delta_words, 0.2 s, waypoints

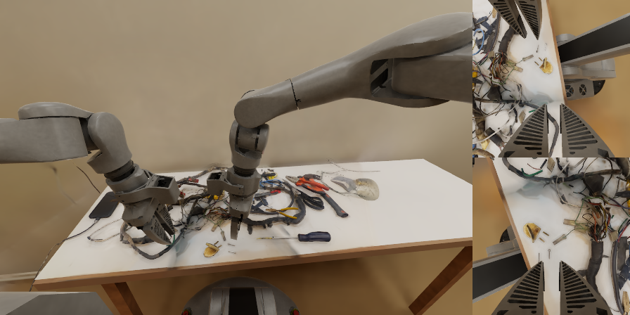R -1 508 412, -9 100 2, 24 0 97, 28. L -192 462 358, 20 97 9, -4 11 -99, 23. Base. Camera 576, 0 50 87, 100 0 0

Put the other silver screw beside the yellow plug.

R right 17 up 15 near 2 tipaway 0 open 21 L right 0 open 2
